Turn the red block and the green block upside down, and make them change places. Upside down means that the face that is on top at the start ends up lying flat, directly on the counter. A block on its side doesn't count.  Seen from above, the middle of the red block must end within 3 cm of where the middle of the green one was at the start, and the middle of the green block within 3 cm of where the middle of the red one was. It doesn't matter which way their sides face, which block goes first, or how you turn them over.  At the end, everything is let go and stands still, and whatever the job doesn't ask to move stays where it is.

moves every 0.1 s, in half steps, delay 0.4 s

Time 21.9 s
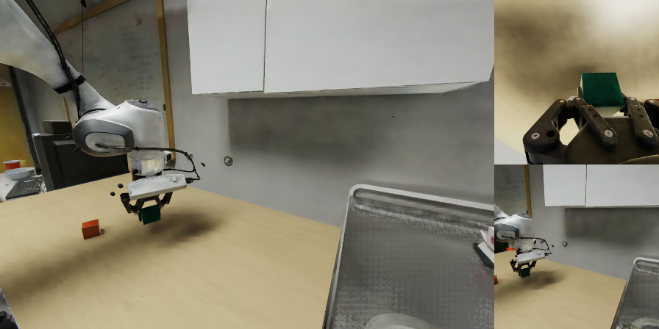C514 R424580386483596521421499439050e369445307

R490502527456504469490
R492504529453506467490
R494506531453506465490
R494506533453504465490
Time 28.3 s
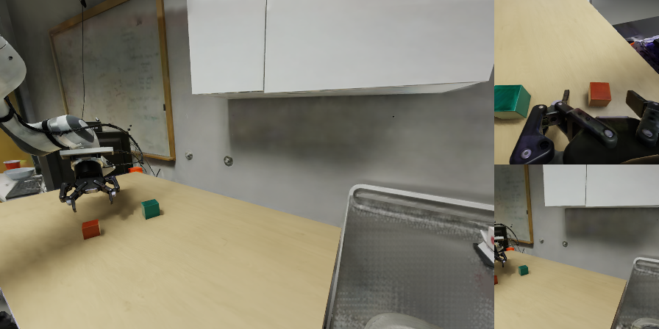C514 R382574385549562439423500437089e347456333

R485494485504504504500
R489492485
R493492488
R495496492
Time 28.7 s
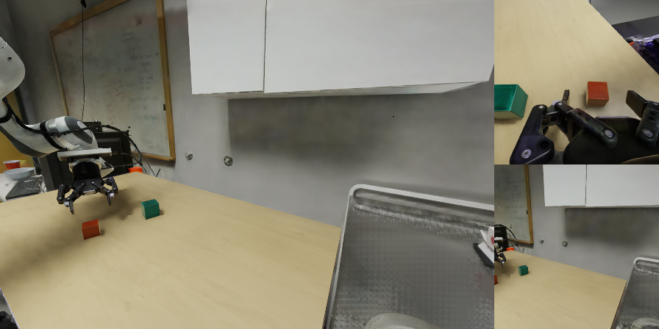C514 R381575384549562439422500437089e347456333

hold
hold
hold
R502502504
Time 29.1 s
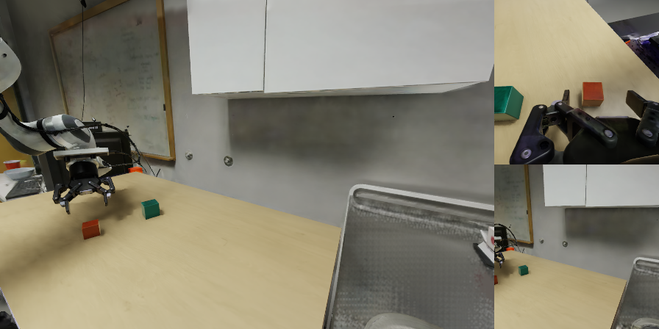C514 R379575382548564440422500438089e347455331

R502502504
R502502504
R512526495
R521550488500502500500
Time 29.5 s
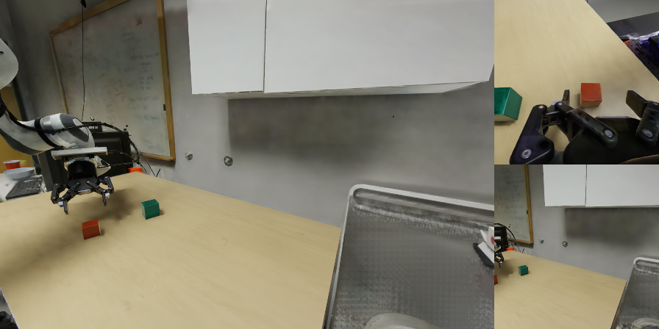C514 R379574382547564440422500438089e347454330

R525568480
R528576476
R524568478
R523556484
R520536493498498498460
R518522499498498496460
